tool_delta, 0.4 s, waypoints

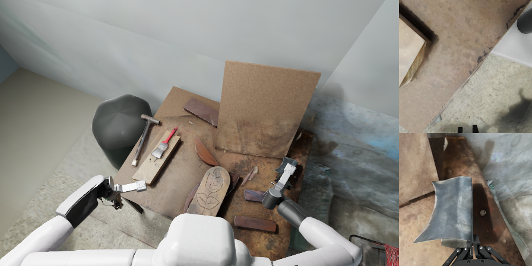R 487 1206 397, 55 64 54, 77 -13 -63, 2. L -356 1164 264, 0 100 0, 28 0 -96, 15. Camera 1260, 2 87 49, 100 -2 0

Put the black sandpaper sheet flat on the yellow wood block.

R511504487499500500498 L500500500500500500501
